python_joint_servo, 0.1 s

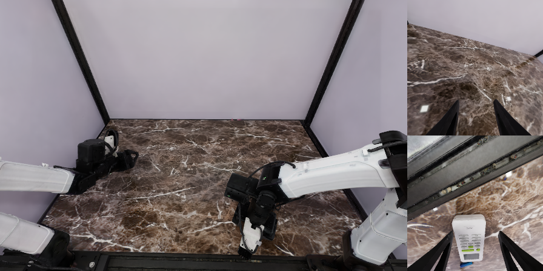R joints 70 94 51 -45 1 -89, 109 -154 32, 2 4 -100, 42 90 5, 76. L joints -17 77 22 28 1 -22, 349 291 107, 84 -27 -46, -11 -93 35, 56. Camera -176 -18 657, 77 3 -64, 3 -100 -1
right.servo_j([1.226, 1.635, 0.895, -0.790, 0.013, -1.552])
right.gripper.move(0.076)
left.servo_j([-0.292, 1.342, 0.378, 0.497, 0.016, -0.380])
left.gripper.move(0.056)

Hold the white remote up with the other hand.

right.servo_j([1.233, 1.652, 0.871, -0.778, 0.014, -1.553])
right.gripper.move(0.075)
